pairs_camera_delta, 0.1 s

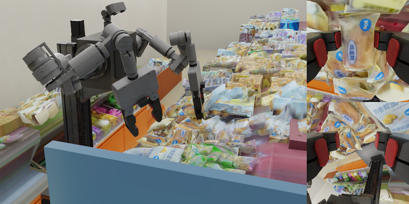R -33 97 1588, 15 68 72, -83 49 -29, 106. L 271 61 2069, 19 90 39, -25 43 -87, 76. Camera 880, 0 -94 -34

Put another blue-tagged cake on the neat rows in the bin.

R: position x=+0 y=+0 z=+0 grip=-1 | L: position x=-5 y=-13 z=-4 rotation rx=+0.1 ry=+0.0 rz=+0.0 grip=-1
